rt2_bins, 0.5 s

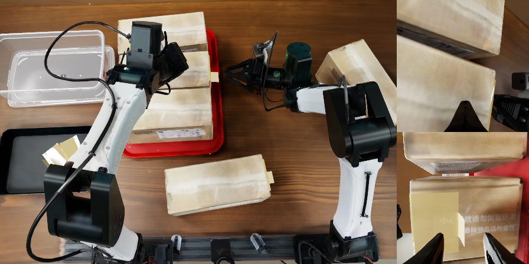R 461 -18 91, 23 96 -16, 0 -16 -99, 35. L 453 116 189, 57 -35 -74, 21 -81 55, 0. Camera 34 67 920, 30 1 -95, -4 -100 -2

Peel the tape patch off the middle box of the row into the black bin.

0 129 137 128 128 127 127 163 128 128 121 128 129 128 255
